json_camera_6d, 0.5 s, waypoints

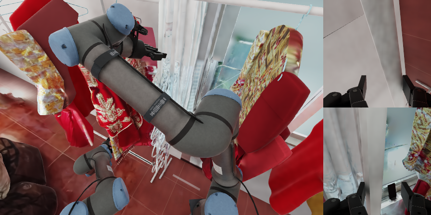R -4 -253 683, 73 -13 67, 59 60 -54, 53. L -562 335 1569, -9 -26 96, -53 83 18, 53. Camera 1960, 1 -68 -74
{"right": {"position": [-0.004, -0.253, 0.683], "rotation": [0.331, -0.790, -0.517, 0.593, 0.600, -0.537], "gripper": 0.053}, "left": {"position": [-0.562, 0.335, 1.569], "rotation": [0.844, 0.492, 0.212, -0.528, 0.830, 0.176], "gripper": 0.053}}

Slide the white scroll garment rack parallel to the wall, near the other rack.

{"right": {"position": [0.000, -0.258, 0.689], "rotation": [0.331, -0.789, -0.517, 0.591, 0.600, -0.539], "gripper": 0.053}, "left": {"position": [-0.562, 0.353, 1.548], "rotation": [0.868, 0.453, 0.204, -0.491, 0.845, 0.214], "gripper": 0.053}}
